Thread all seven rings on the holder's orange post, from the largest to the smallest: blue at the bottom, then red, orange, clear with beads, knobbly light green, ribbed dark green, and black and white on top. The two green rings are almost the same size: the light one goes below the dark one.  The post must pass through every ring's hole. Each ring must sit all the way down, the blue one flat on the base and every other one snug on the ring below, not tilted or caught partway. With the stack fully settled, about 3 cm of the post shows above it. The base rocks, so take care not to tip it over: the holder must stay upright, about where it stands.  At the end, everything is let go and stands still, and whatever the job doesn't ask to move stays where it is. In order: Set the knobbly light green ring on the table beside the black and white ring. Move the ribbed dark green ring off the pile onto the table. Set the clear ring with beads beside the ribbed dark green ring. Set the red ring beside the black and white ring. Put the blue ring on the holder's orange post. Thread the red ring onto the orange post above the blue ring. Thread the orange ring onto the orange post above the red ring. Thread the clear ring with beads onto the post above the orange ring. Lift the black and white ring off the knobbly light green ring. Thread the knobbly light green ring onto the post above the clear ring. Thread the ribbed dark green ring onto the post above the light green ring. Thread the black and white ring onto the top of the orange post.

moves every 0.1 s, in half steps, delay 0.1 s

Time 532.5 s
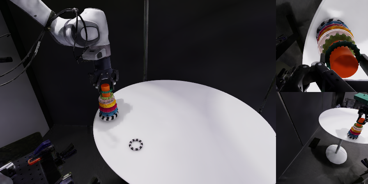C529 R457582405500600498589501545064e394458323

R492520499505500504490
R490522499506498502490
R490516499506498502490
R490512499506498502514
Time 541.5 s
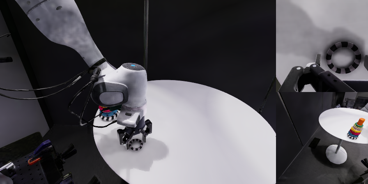C529 R494621355498600499589502545077e419470334

R502498501498500499460
R500498500500500500460
R500498500500500500460
R498498499500500500460
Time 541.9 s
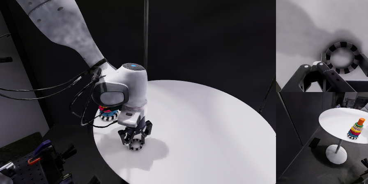C529 R495621355498600499589502546060e419471335

R498498499500500500460
R498498499500500500460
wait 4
R498486499
R498474499
R491436507
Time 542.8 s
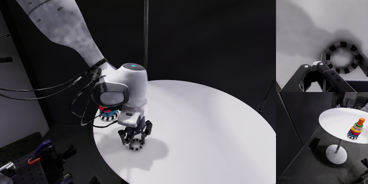C529 R495621355499600500589501545060e418470334

R482400515
R463370532
R443354546
R427354557
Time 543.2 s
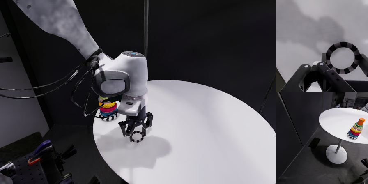C529 R495607360500600499588500547060e411465329

R415362559
R408372561
R408382561
R408390567
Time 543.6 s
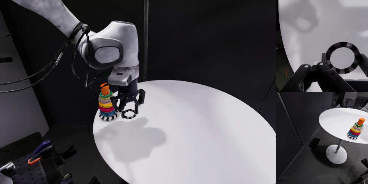C529 R485587372499600500588500547060e400458319

R408398573
R408406580499504502490
R410412585
R421432578
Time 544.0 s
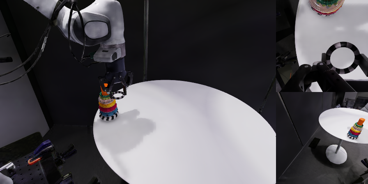C529 R472572386499600502588500547060e393455312

R432448571496504501490
R445464559494504500490
R462476542494504500490
R469492534494504500490
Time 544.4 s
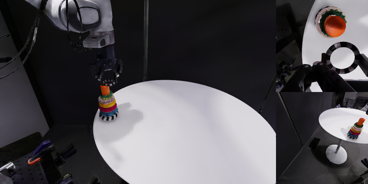C529 R462566397499600503588500547060e390455311

R475504527494504500490
R479512524493504502490
R483516524493504502490
R486516522496504501490
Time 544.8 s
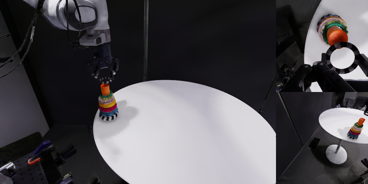C529 R459566401499600502588500547060e390455312

R488514523
R489512524
R489510524
R491510524
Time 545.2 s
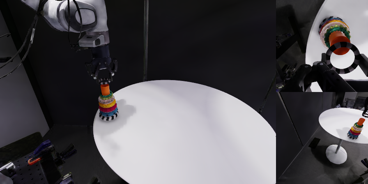C529 R457568403498600501588501547060e390455314

R491510524
R495508520
R498506516
R499504515
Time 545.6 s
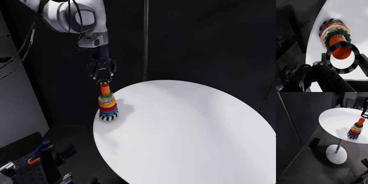C529 R456569404499600501588501547060e391455315

R500504513
R500504513
R500504513
R498504512
R499502508
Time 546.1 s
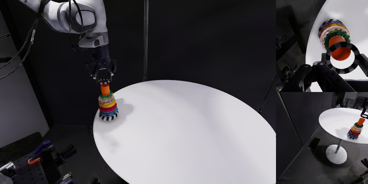C529 R456569405499600501589501546060e391455315

R500502506
R499500502
hold
hold
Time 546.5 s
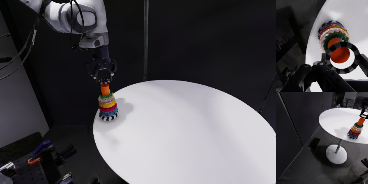C529 R456569406499600501589501545060e391456317

hold
R499508496
R499516496
R499520496
R500524494
R498524493
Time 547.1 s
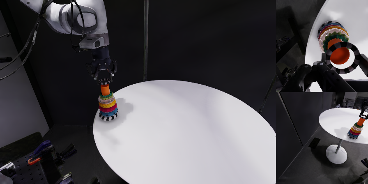C529 R456570406499600501589501545060e392456317

R496524492
R497522490
R497520490
R497524490
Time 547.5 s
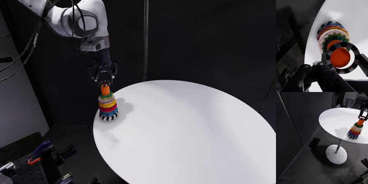C529 R456573407499600500589501545060e392456319

R495530490
R495536490
R497538490
R496536492
